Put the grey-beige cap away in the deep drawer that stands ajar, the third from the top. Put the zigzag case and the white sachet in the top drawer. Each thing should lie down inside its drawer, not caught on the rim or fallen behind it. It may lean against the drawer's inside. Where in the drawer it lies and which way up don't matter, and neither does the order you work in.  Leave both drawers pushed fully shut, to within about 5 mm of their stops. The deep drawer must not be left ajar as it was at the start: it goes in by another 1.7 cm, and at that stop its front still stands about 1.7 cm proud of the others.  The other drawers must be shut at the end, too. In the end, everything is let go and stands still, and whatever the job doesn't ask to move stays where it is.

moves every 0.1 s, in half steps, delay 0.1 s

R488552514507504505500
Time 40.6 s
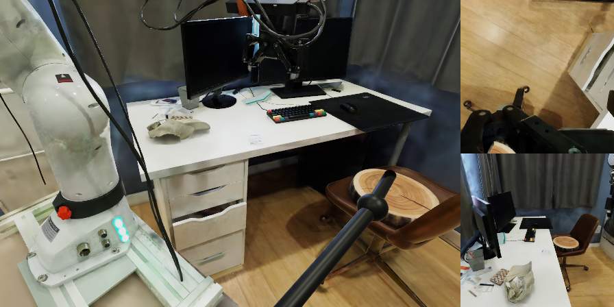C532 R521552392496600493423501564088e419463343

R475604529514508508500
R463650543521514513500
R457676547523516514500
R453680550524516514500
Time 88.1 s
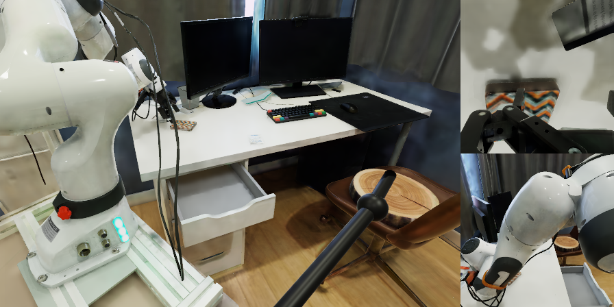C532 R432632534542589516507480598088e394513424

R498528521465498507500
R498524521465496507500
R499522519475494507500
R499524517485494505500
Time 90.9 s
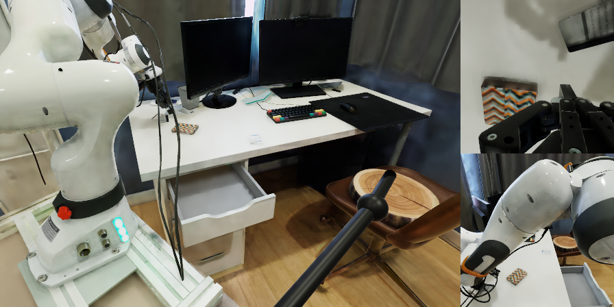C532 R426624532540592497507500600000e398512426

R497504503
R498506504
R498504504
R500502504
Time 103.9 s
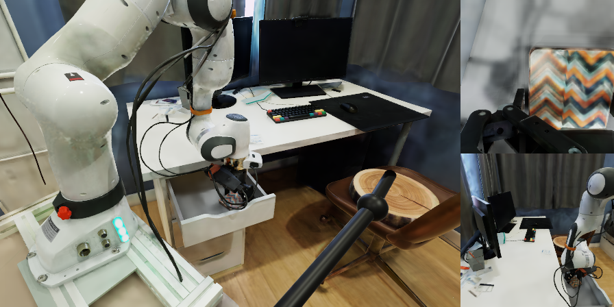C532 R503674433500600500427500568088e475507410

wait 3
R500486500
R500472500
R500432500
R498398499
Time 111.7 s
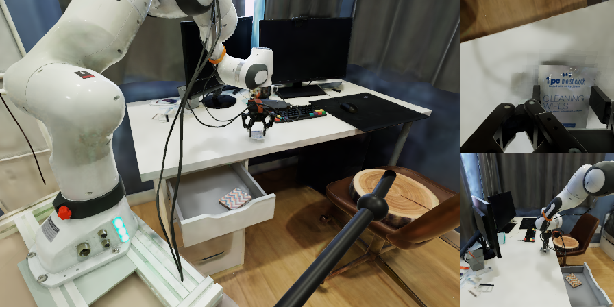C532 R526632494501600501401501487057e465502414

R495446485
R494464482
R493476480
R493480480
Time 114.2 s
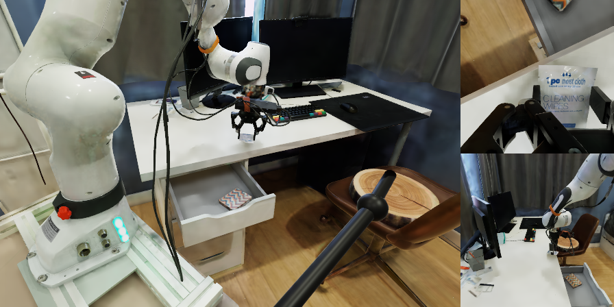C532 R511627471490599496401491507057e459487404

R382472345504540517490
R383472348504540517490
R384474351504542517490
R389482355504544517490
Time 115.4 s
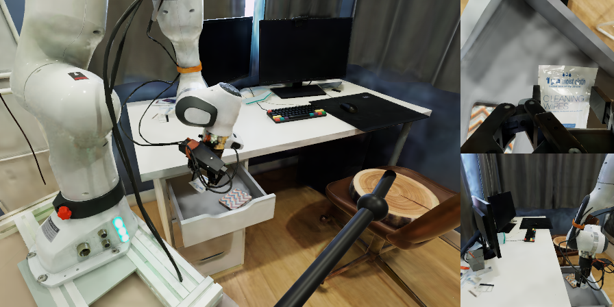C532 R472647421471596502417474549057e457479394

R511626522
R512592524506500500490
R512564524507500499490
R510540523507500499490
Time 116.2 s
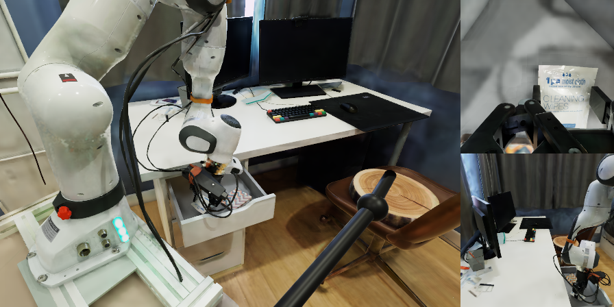C532 R472668422470595501417473549057e473497404

R507504514507502499515
R507504514507502499515
R507504514507500499510
R507504514
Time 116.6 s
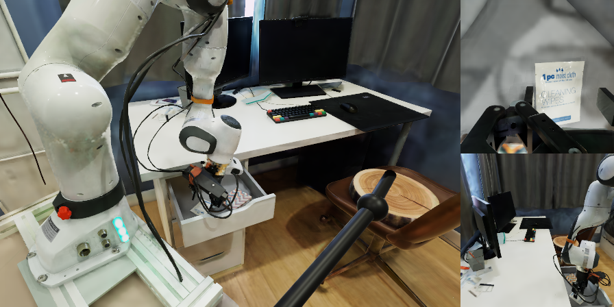C532 R473668422470595502417473549071e474498403

R506504511
R503502508
R501502503
hold
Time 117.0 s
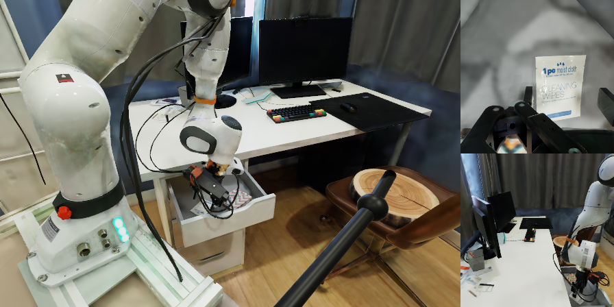C532 R473668424471596504417472548071e475499403

hold
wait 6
R500484500
R500470500
R500430500498500499516
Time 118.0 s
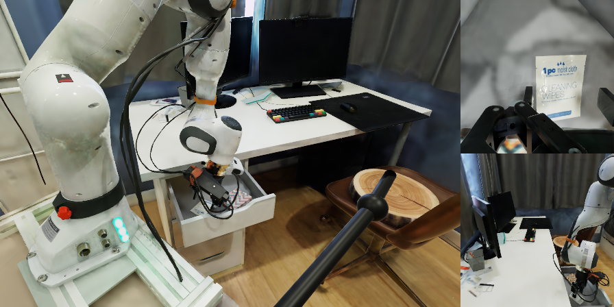C532 R473669424471596505417472548071e475498402

R498390499498500499516
R493350497497500501513
R487324495497502503505
R517354453505510509500
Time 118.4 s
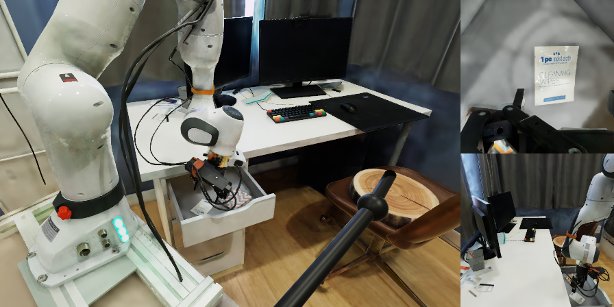C532 R476659425472596505416473547088e469490400

R549394408513520516500
R579436366519526521500
R599464348524528525500
R607476351526528526500
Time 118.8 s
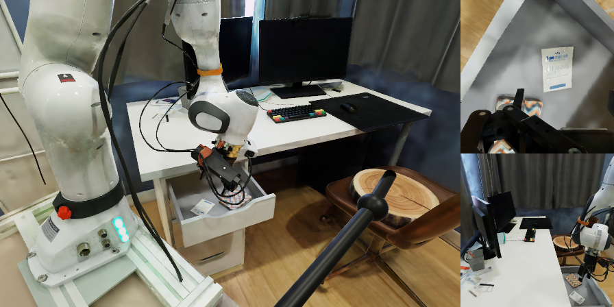C532 R482645418470595511420469551088e462478389

R607478367529528525500
R605496386531528524500
R605518392531526526500
R578578422528524527500
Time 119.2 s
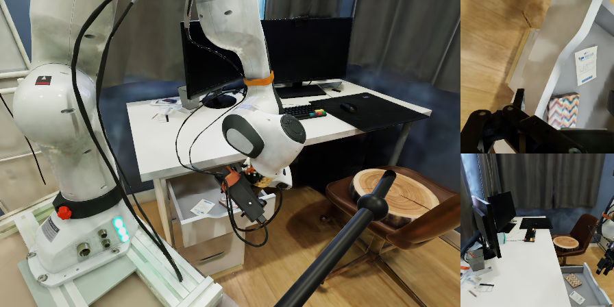C532 R502641393464587533436451559088e474480373

R551632450525522528500
R525676482525522528500
R509700504526520526500
R490662539519514521500
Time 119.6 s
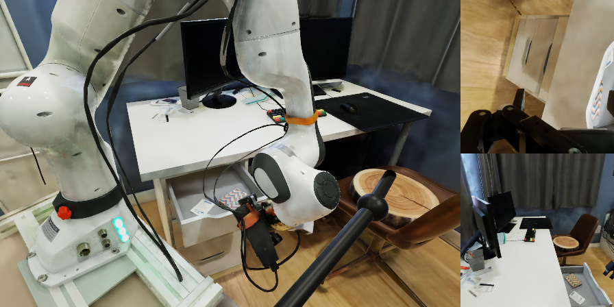C532 R511656383461578549449438560088e490495366

R480614565515510515500
R482556570509504510500
R488516562505502504500
R491496553e497496512
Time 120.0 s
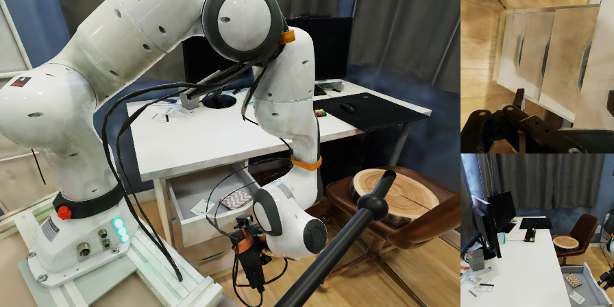C532 R507674391458571557458430557088e502514364

R485492546
R470492563500500504500
R450490590503500508500
R432490623510500513500
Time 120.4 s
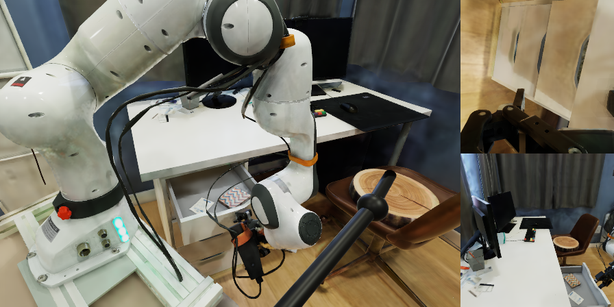C532 R506675398459571558457429556088e502515366

R418492646515500517500
R410496660518498520500
R407498663518498520500
R408500661519498521500
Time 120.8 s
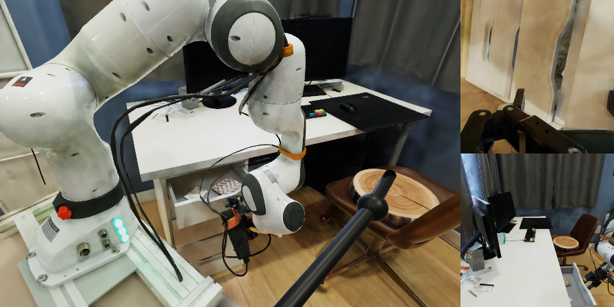C532 R498674417456564563461423551087e502517369

R410504660519498521500
R422504637513498516500
R432504617507498514500
R446504588503498510500
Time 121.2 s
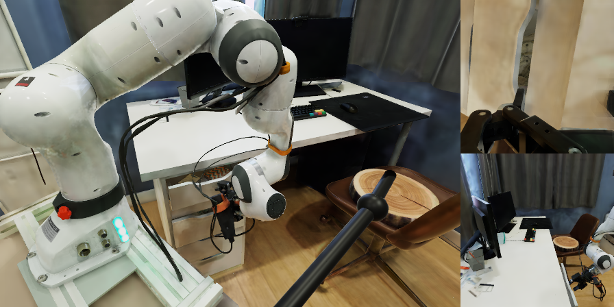C532 R488674437452556568466417544087e502522374

R459504568500498506500
R468504547496498505500
R474504537496498505500
R477504529496498505500
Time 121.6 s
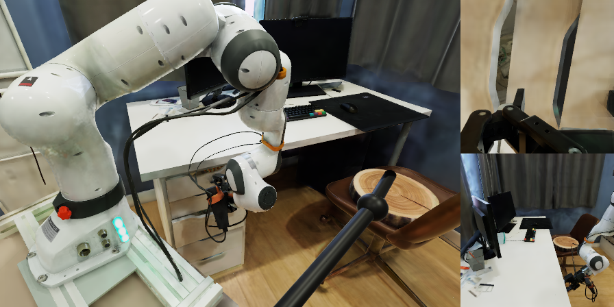C532 R482674450451553569467415541087e502525379

R478504528496500505500
R479504526496500505500
R479504524496500505500
R482504518496498505500
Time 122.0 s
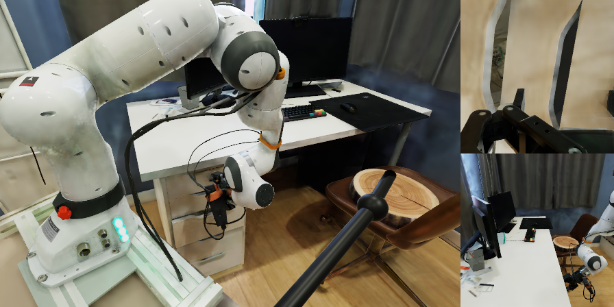C532 R481674452451553570467415542087e502526380

R482504518496498505500
R482504518496498505500
R482504518496498505500
R492504492496498505500
R504504469496498505500
R524484426493498501500
R543464384489498500500
R547428375486498497500
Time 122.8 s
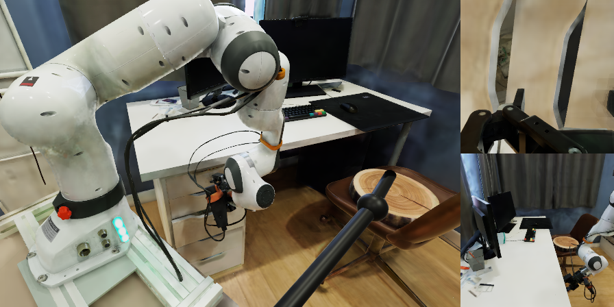C532 R483675449452555569467416543088e501524380

R542390381486498497500
R521386411487498499500
R503394434489496500500
R488424456492494503500
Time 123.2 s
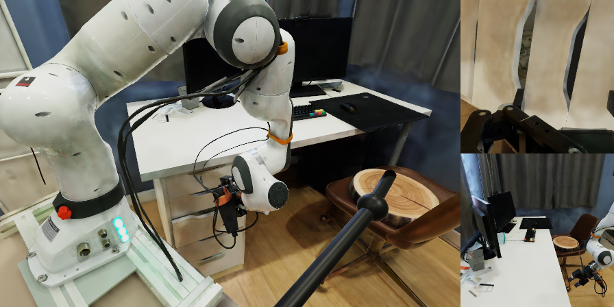C532 R492667436456560566463420548088e500514375

R479450467493494506500
R477470471495496507500
R479480476497496507500
R483482478497496507500
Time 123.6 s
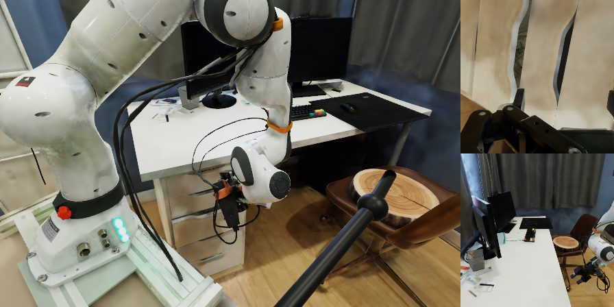C532 R492661433456562565462422549088e497507374

R487482479497496507500
R490482483498498506500
R495484487
R496488494
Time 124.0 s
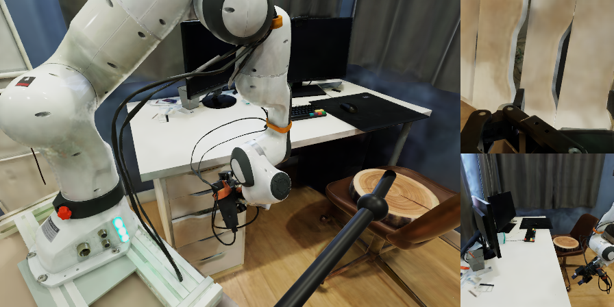C532 R490660431454561564463421549088e496506373

R498494499
hold
R499504502
R500506500
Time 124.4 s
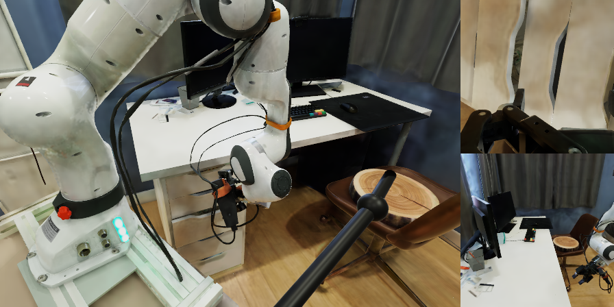C532 R490658431453561564464421549088e495504374

R501506498
R503506499
R502504501
R501504503
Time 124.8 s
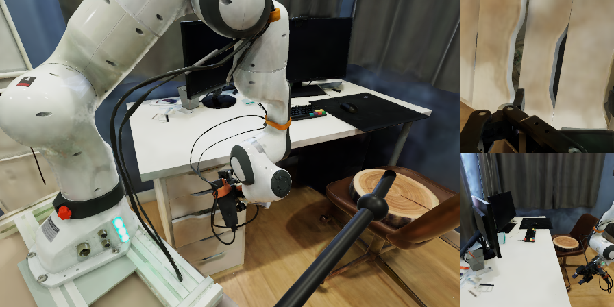C532 R489659430453562563464421550088e495504374

R501504503
R501504503
R501504503
R501504503
R501504503
R501504503
R501504503
R503502503
R504502502
R504500502
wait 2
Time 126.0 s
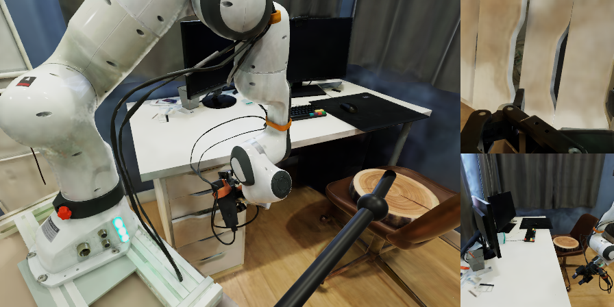C532 R490659431453561564464421550088e495505374

done
